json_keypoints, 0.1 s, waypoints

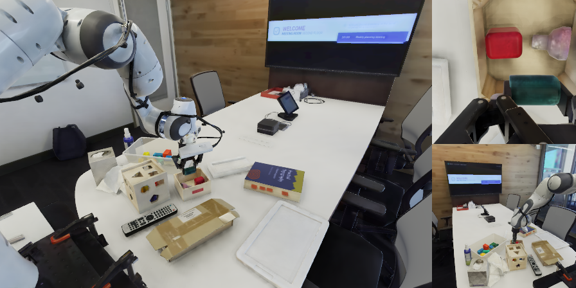R 660 148 81, 7 8 -99, -90 44 -3, 51. Camera 79 -489 643, 69 57 -45, 63 -78 -2
{"arm": {"points": [652.5, 138.9, 199.9, 692.5, 132.5, 81.4, 628.5, 163.7, 79.6]}}

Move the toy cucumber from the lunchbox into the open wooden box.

{"arm": {"points": [659.1, 139.3, 159.6, 683.3, 143.4, 41.1, 655.2, 156.6, 39.9]}}
